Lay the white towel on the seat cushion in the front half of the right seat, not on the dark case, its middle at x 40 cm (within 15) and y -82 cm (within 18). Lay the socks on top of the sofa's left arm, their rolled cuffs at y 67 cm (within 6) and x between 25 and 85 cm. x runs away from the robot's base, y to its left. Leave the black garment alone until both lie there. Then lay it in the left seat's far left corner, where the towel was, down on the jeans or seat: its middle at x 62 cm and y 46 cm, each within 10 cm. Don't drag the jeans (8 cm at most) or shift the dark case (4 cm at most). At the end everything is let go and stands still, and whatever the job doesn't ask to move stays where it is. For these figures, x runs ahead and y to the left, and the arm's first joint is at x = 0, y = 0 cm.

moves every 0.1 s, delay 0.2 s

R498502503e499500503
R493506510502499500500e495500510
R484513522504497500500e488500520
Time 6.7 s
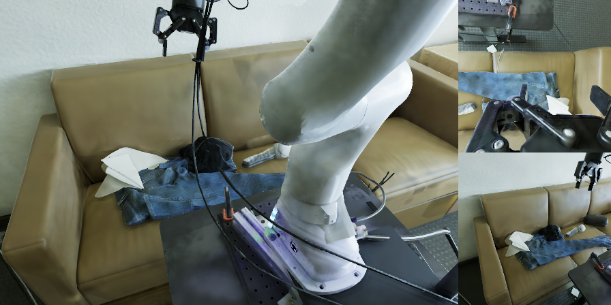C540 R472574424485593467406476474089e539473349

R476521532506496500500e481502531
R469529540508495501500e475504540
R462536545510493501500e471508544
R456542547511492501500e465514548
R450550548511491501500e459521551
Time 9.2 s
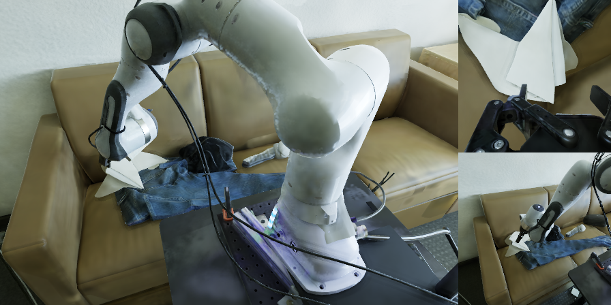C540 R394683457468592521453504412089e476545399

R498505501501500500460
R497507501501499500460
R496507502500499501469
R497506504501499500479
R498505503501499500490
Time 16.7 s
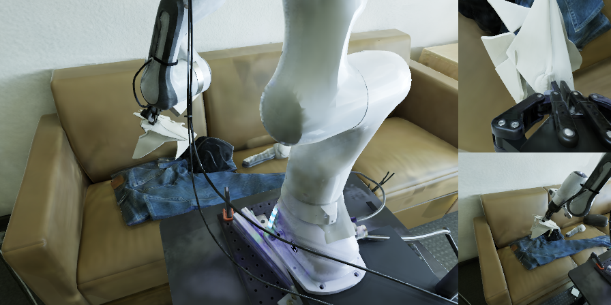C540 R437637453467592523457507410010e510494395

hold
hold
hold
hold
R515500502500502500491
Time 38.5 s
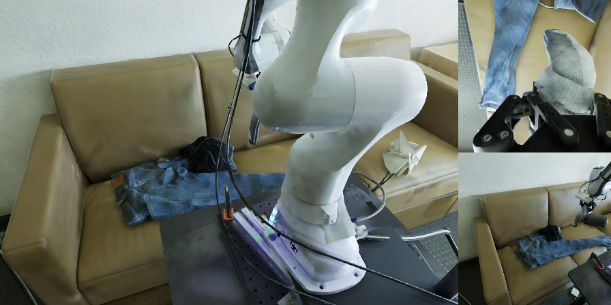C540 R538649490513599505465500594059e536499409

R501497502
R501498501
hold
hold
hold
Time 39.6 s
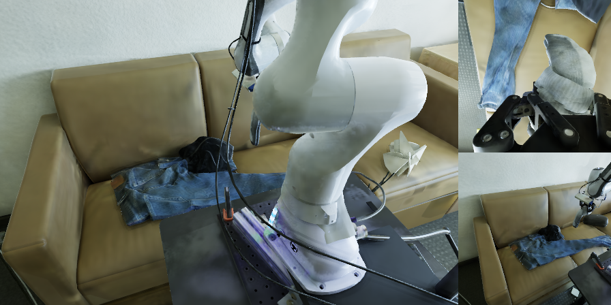C540 R534649488513599505463500593059e535498408

R476489478501496500490
R475490479501495500490
R474489479501495500490
R473488479501495500490
R474489478501495500490
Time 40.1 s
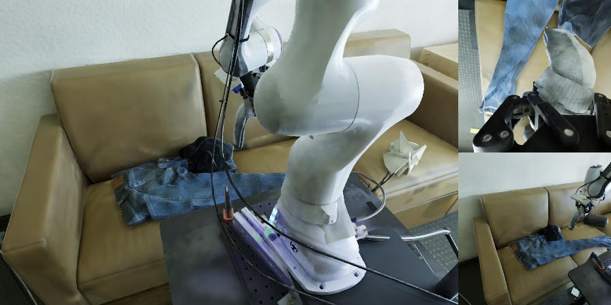C540 R519643478512599507455499589059e530492400

R474489478501495500490
R474489478501494500490
R473489479501494501490
R473490479501494501490
R473491479501493500490
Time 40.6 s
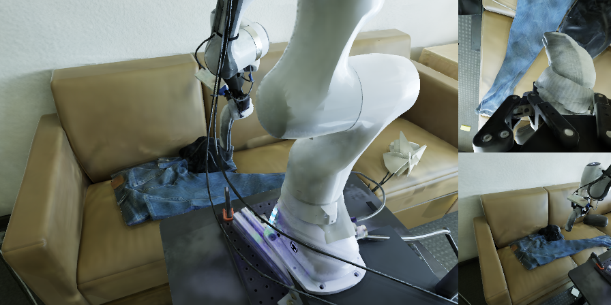C540 R505638467511599510445498584059e527487392

R473491479501493500490
R473491479501494500490
R474492480501494500490
R473492480501493500490
R472492480501493500490
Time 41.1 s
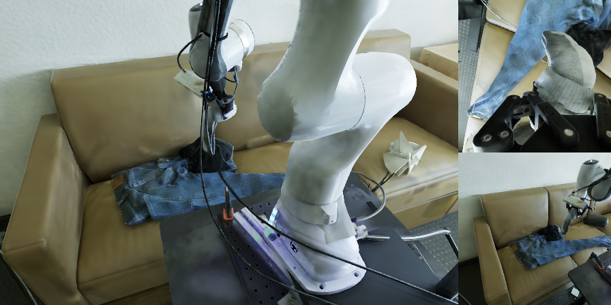C540 R490634457509599513435496576059e524483385

R473492479500493500490
R473493479501493500490
R472494480501492500490
R472494480501492500490
R472494481501493500490
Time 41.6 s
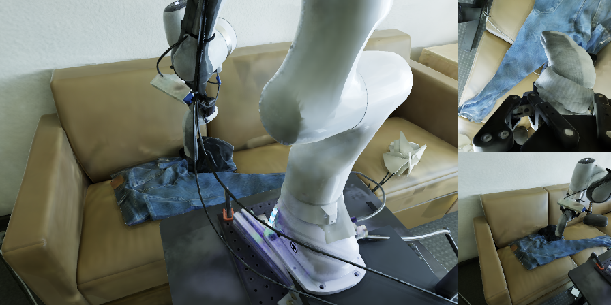C540 R474630448507598516425494566059e522481380

R473494482501493500490
R472494482501492500490
R472495482501492500490
R471495482501492499490
R471495481501492499490
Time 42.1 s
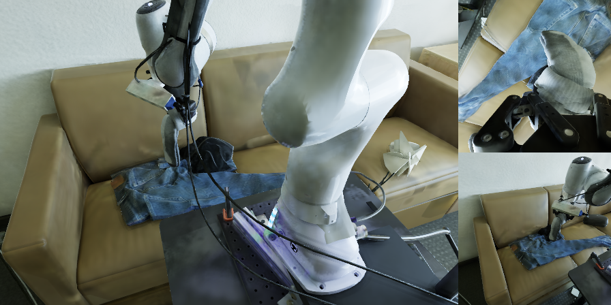C540 R459628438503598519416493554059e519481376

R471495481501492500490
R472496482501492500490
R472496483501492500490
R470496482501492500490
R470496482501492500490
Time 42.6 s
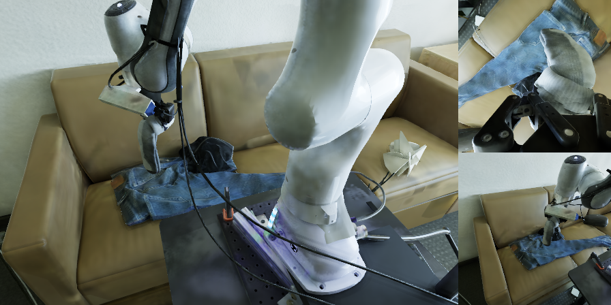C540 R443625429500598521409492540059e515481374

R471496482501492500490
R471496483501492500490
R471496482501492499490
R471496482501492499490
R471496482501492500490
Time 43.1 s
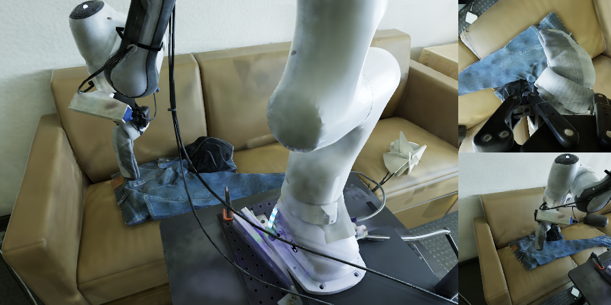C540 R427623420497597523404491525059e511483374

R471496482501492500490
R471497483501492500490
R470496482501493499490
R470497482501493499490
R470497482501492500490
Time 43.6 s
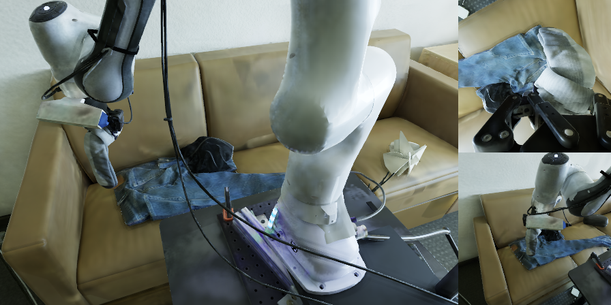C540 R411620410493597524401490511059e505485374

R470498482500492500490
R472499483500493500490
R470498482501493499490
R470498481501493499490
R470500481501494500490
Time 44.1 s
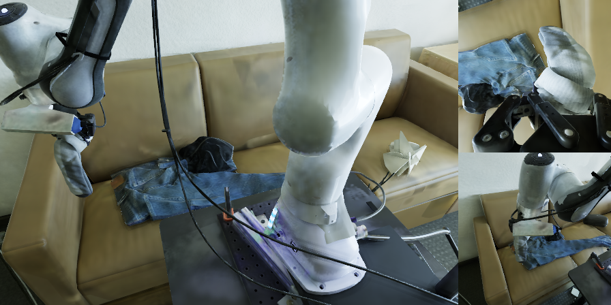C540 R396619401489597524401490496059e498490374

R470501483501494500490
R470502482501493500490
R469501481501494499490
R470501482501494500490
R470503482501494499490
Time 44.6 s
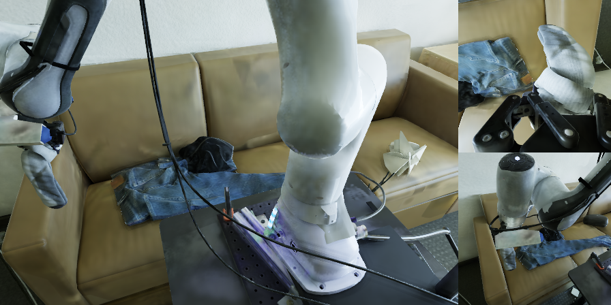C540 R380619391486596524402490485059e490496374

R470505483500494500490
R469505484501495499490
R469505484501495500490
R471513492501495500490
R473522501500495500490
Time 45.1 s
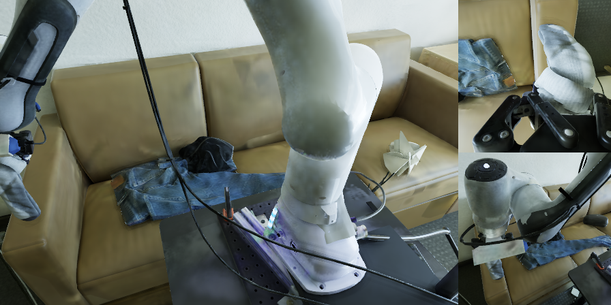C540 R364621383484596524404490475059e480506374

R477526509501496499490
R481525512501497500490
R488524516
R492526520500498500490
R491527522
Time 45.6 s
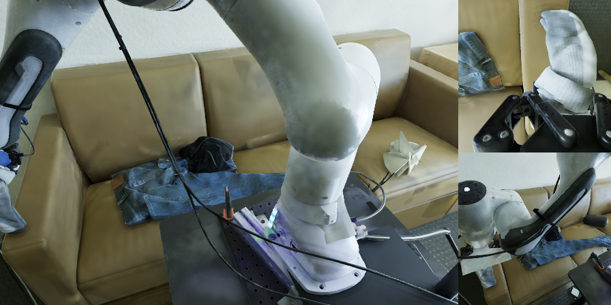C540 R354633387483596524405491470059e472519375

R490526521
R490525520
R490526520
R490526521
R490523520
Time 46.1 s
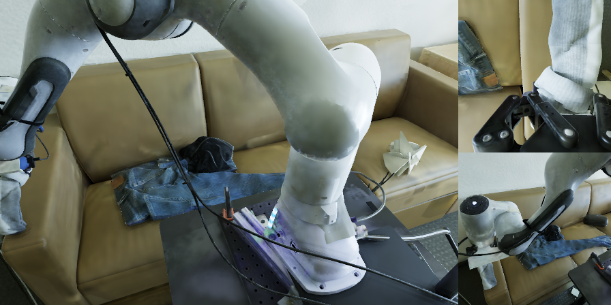C540 R351647399483596523406491468059e468532379

R493514512
R495511508
R495509508
R495512510
R496511507
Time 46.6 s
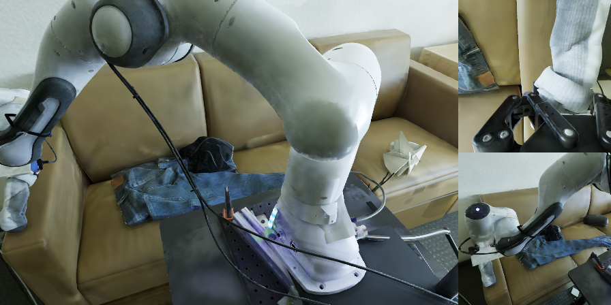C540 R348656407482596524406490468059e466543381

R497507505
R497504504
R497505503
R498506502
R498505502
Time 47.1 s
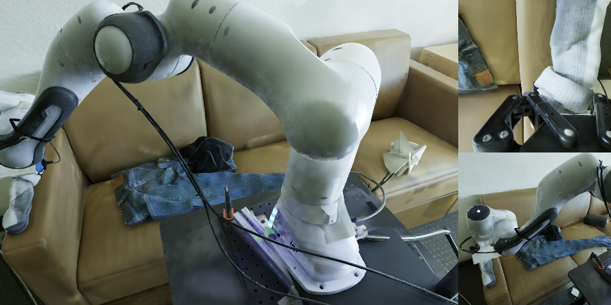C540 R347660411482596524406490468059e466549381

R498504503
R498503501
R499501499
R499500497
R500499497
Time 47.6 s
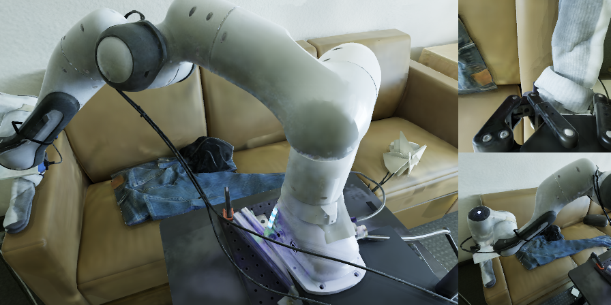C540 R346662413482596524406490468059e465553381

R500500498
R500500498
hold
hold
hold
hold
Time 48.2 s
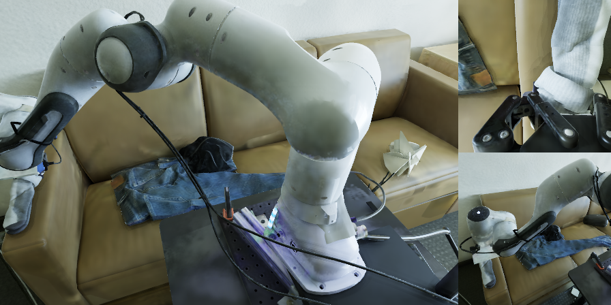C540 R346662412483596523406491468059e465553381

R501502501
R501505502
R502507501
R501507501
R500507502
R500506502
R501508502
R500500500
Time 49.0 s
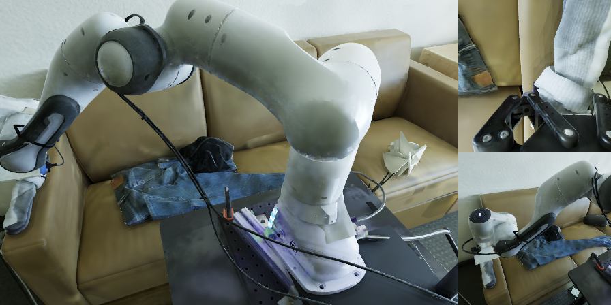C540 R347664413483596523406491468059e465554381

R500500500
hold
hold
R500501500500500500530
R500500500500500500530
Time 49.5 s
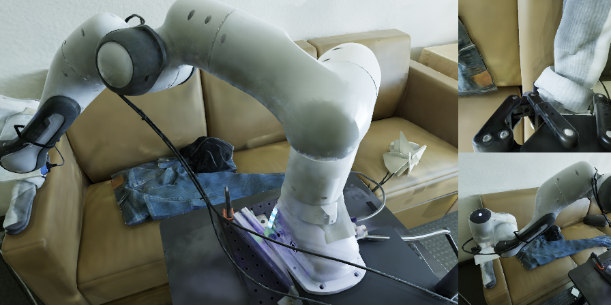C540 R347664413483596523406491468059e465554381

R500500500500500500530
R500500500500500500522
R500500500500500500512
hold
hold
